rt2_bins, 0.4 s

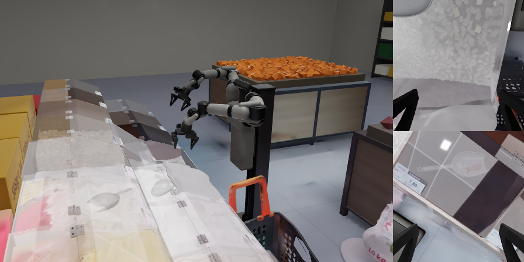R 378 -263 157, 61 20 -77, 53 -82 21, 90. L 477 182 62, 17 0 -98, -98 0 -17, 89. Base. Camera 995 1815 778, -32 -88 -34, -94 34 0

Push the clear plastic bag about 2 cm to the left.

0 128 128 128 128 128 128 2 128 128 128 128 128 128 3 143 121 128
